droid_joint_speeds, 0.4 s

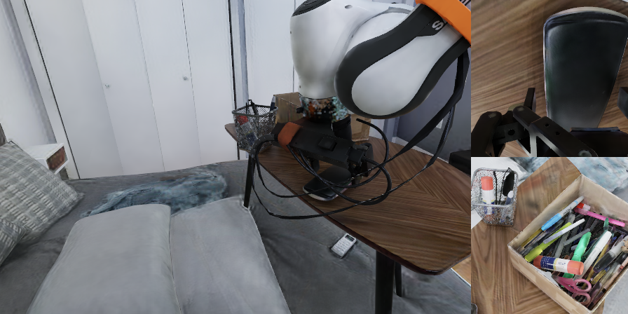R joints -5 -3 29 -138 -29 135 109, 473 134 17, 16 -30 -94, 90 44 1, 86. Camera 32 484 313, 87 -27 -41, -31 -95 -5

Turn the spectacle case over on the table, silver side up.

[0.18, 0.23, 0.18, 0.14, -0.71, -0.55, 0.76, 0.03]
